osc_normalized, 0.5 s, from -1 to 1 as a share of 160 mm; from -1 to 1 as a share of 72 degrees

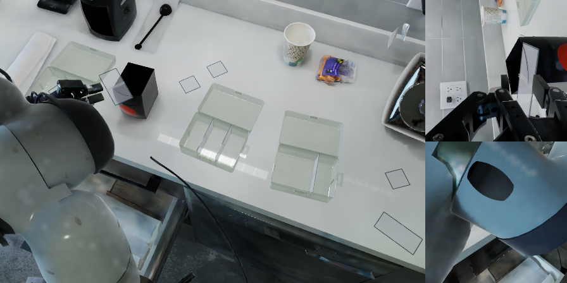R 518 185 152, 57 -80 -21, -14 16 -98, 30. Camera -1 -151 962, 45 4 -89, 9 -100 0

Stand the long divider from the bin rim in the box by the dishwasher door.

[0.003, 0.001, -0.038, -0.071, -0.049, 0.005, 0.27]
